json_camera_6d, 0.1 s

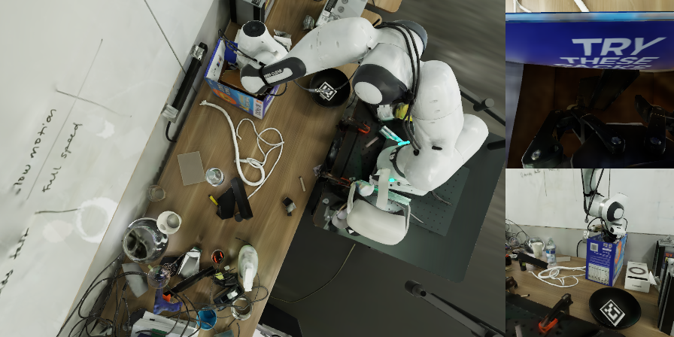R -35 -319 1331, -12 31 94, -91 -42 3, 78. Camera 1407, 0 -8 -100
{"arm": {"position": [-0.035, -0.319, 1.331], "rotation": [-0.407, 0.853, -0.328, -0.906, -0.422, 0.027], "gripper": 0.078}}

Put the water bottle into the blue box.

{"arm": {"position": [-0.028, -0.334, 1.279], "rotation": [-0.405, 0.852, -0.332, -0.908, -0.418, 0.034], "gripper": 0.078}}
